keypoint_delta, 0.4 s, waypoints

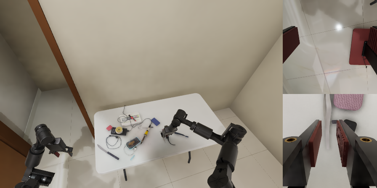R 216 1147 609, -6 97 25, 97 0 24, 20. L -540 1057 403, 0 100 -2, 100 0 6, 84. Camera 1200, 1 72 70, 100 -1 0

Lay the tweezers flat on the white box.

R501511494494500497502501500 L500499500503501501494500500
